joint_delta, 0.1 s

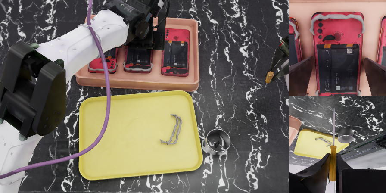R joints -9 115 108 -93 -10 46, 323 -301 157, -14 19 -97, -82 -57 1, 10. L joints -35 140 120 -39 -18 -27, 493 11 37, 58 -3 -81, -5 -100 0, 90. Camera -6 -7 710, 44 0 -90, 1 -100 0

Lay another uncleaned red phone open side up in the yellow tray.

R500500500500500500490 L501501497510501500497
